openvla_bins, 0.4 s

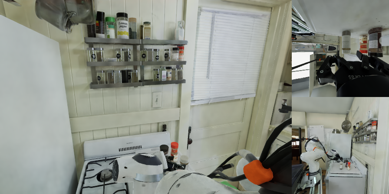R 158 321 690, 77 22 60, -57 -18 80, 70. Camera 638, 0 -97 -23

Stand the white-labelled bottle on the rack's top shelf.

151 141 148 128 128 128 207
